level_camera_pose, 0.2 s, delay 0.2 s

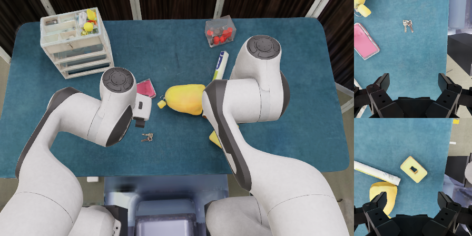R 184 873 342, 1 100 0, 9 -1 -100, 85. L -181 936 307, -17 99 2, -10 0 -99, 81. Camera 1169, 1 95 33, 100 -1 0
R546718336501600500509499400085 L455734327483599502490500401081

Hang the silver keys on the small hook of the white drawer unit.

L473745326475597504483500401062
